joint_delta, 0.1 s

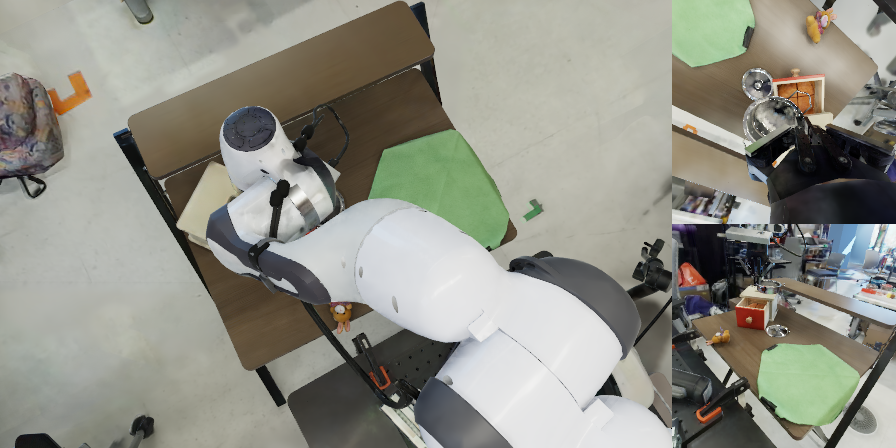R joints 20 33 -3 -104 5 138 -19, 625 202 172, 1 4 -100, -55 83 3, 9. Camera 279 238 1197, 25 -13 -96, -45 -89 0

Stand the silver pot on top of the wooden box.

R530543495580477452539491
